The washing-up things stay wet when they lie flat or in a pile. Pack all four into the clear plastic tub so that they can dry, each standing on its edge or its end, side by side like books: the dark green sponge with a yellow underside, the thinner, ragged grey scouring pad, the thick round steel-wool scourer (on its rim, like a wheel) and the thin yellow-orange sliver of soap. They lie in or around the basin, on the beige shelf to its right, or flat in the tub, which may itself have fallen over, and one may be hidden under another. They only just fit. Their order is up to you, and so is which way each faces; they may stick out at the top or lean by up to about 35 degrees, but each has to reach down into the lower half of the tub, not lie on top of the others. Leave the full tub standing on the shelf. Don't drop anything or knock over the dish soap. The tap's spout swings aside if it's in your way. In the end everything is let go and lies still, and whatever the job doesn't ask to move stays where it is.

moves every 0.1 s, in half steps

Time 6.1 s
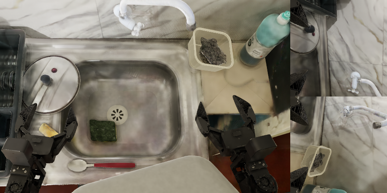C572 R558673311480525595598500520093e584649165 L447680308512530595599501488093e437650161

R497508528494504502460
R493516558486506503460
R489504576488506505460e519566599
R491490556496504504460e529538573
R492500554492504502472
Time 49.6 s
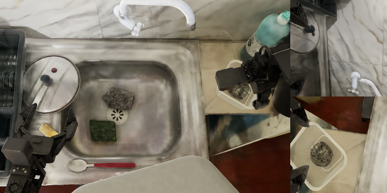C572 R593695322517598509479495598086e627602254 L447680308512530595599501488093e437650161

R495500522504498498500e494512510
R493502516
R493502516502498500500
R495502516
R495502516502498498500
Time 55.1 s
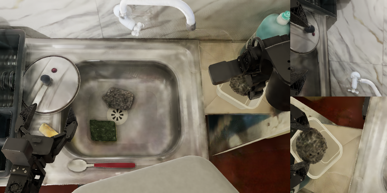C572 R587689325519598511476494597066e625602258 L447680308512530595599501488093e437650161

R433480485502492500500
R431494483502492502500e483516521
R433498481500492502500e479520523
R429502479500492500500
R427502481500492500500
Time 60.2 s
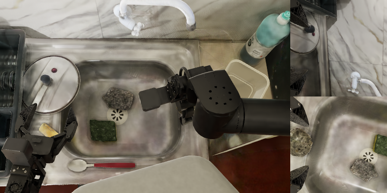C572 R534703311496600509472491596088e604623271 L447680308512530595599501488093e437650161

R443530485495508520500
R441536485495510522500
R437540481493510524500
R439540483493510524500
R437540483495510524500
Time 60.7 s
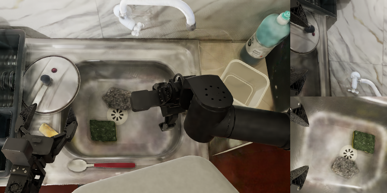C572 R518712308477597506482490598088e601635266 L447680308512530595599501488093e437650161

R437540483495510522500
R439540481493510522500
R437540483493510524500
R443540483493510524500
R443540481493510524500
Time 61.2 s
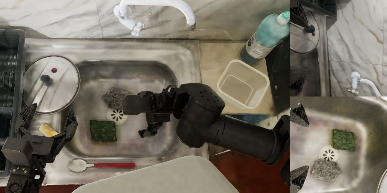C572 R502721304458591504492492599088e596647258 L447680308512530595599501488093e437650161

R441540483493510524500
R447536484493510522500
R451536484493510522500
R453534486493510522500
R459534486493510520500
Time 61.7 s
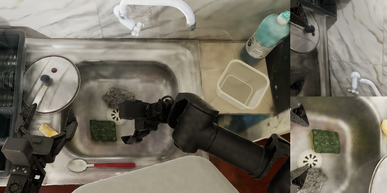C572 R489730301441580504501496600088e592656250 L447680308512530595599501488093e437650161

R476520493497506512500e485522473
R482518493498504508500
R476514493498506510500
R478516493496506510500
R482514493496504510500
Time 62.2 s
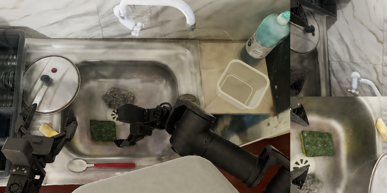C572 R483733299433575504505499600088e589660245 L447680308512530595599501488093e437650161

R486512497498504508500
R488512497498504506500
R488510497
R488508497500502504500
R488506497500502506500
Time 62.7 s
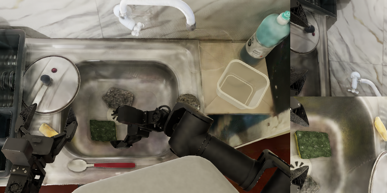C572 R480735298430571505507500600088e587661243 L447680308512530595599501488093e437650161

R494506498
R498504500
hold
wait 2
R498506500
R496512500
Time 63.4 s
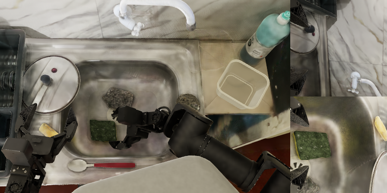C572 R479736298429570505508500600088e586662242 L447680308512530595599501488093e437650161

R496516500
R496516498
R496516498
R496516498
R496518498
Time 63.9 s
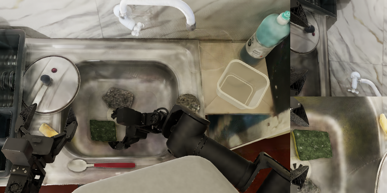C572 R478740299429570505508500600088e584663242 L447680308512530595599501488093e437650161

R496518498
R496516498
R496516498
R496516498
R496516498
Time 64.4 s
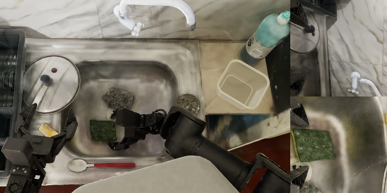C572 R477744298429570505508500600088e582663242 L447680308512530595599501488093e437650161

R498512498
R498506498
hold
hold
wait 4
R500500500500502500460
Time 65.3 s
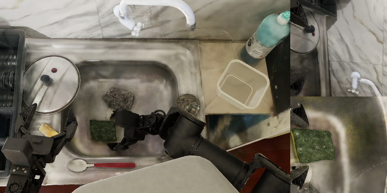C572 R477745298429570505508500600086e581663242 L447680308512530595599501488093e437650161

R502502500500502500460
R500500498500500500460
R500500500500500500460
R500500500500500500460
R500500500500500500460
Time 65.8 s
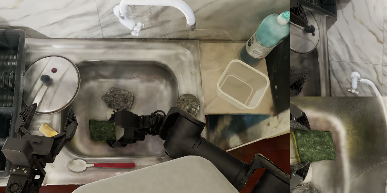C572 R477745298429570506508500600067e582663242 L447680308512530595599501488093e437650161

R500500500500500500460
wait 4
R518458503502498494504
R536418506507496488500
R549398520513492483500
R557404521513490479500
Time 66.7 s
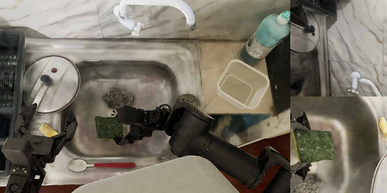C572 R486732299438578506505496600067e590659245 L447680308512530595599501488093e437650161

R569414525515486475500
R579422526517482471500
R587426530517482469500
R587428528515482471500
R587430528515482471500
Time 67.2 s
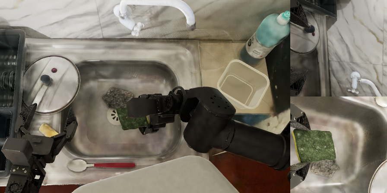C572 R508713305459591509488485598067e602644257 L447680308512530595599501488093e437650161

R591432530517482469500
R589430528517482469500
R591430528515484469500
R591430530515484469500
R593432530516482467500
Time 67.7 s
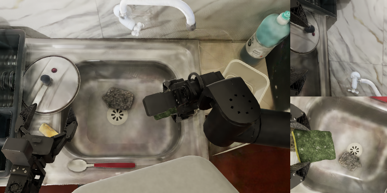C572 R531696312484597517468479592067e612625264 L447680308512530595599501488093e437650161

R591432528516482467500
R591432528515484469500e534436494
R593434530515484469500e537444482
R593436530515484469500
R583452528513484475500
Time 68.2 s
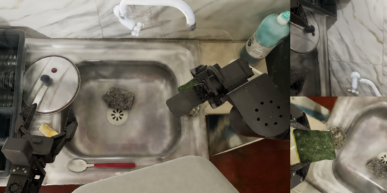C572 R554680319508595529448479583067e620610261 L447680308512530595599501488093e437650161

R573466525511486482500
R567476521509488484500
R567484525509488486500
R569494527509488486500
R575498527509488486500
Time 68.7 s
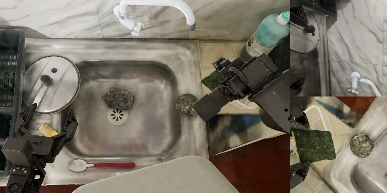C572 R571676325516591538434481573067e628604252 L447680308512530595599501488093e437650161

R573502527509486488500
R575506529508488490500
R571508527508490492500
R549506516506494494500
R539504514504494494500
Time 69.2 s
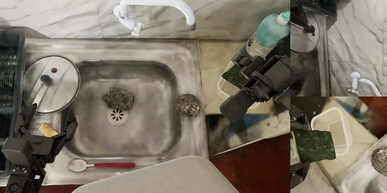C572 R586677331518587546426481564067e633602242 L447680308512530595599501488093e437650161

R533504514504492494500
R537504514504494496500
R530504511502496496500
R526502509502498496500
R518502509502496498500
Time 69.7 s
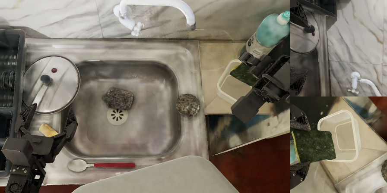C572 R592678334519585549422482560067e634601238 L447680308512530595599501488093e437650161

R518504507
R518502507502498498500
R516502505
R516502505502498498500
R512502505
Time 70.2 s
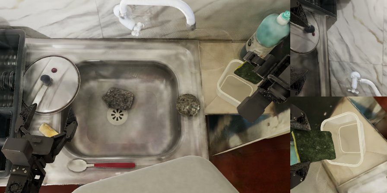C572 R596678336519584551420482558067e635601237 L447680308512530595599501488093e437650161

R506502500
hold
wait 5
R504526506
R507554512
R510568510
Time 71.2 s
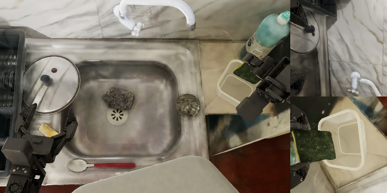C572 R597685337518583552420482557067e634602238 L447680308512530595599501488093e437650161

R508560508496500498500
R506544506
R504536506
R504532506
R504528504
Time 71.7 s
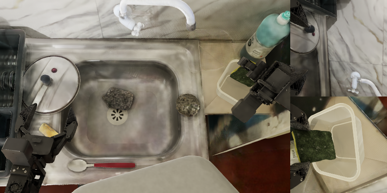C572 R598694339519584551420483557067e633605242 L447680308512530595599501488093e437650161

R504522504
R502516504
R502514504
R502514504
R504516502
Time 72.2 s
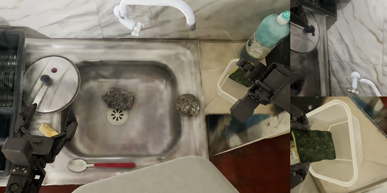C572 R599698340519584551420483557067e632606244 L447680308512530595599501488093e437650161

R502514502
R502510502
R502504500
hold
hold
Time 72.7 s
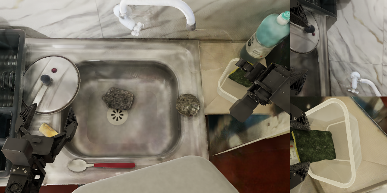C572 R599700341519584551420483557067e632607244 L447680308512530595599501488093e437650161

R500502498500500500517
R500502498500500500517
R500502498500500500513
R500500500500500500505
hold
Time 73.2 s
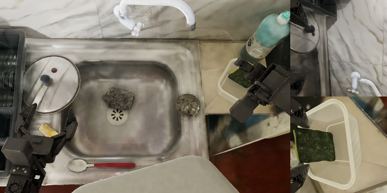C572 R599700340519584551420484557083e632606244 L447680308512530595599501488093e437650161

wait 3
R498488496
R496476492
R491452484
R487434477
R485418473
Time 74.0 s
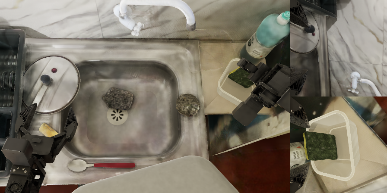C572 R598690335520584550420484558083e634604240 L447680308512530595599501488093e437650161

R485412471
R489444485
R494478500
hold
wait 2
R470500499498506506510
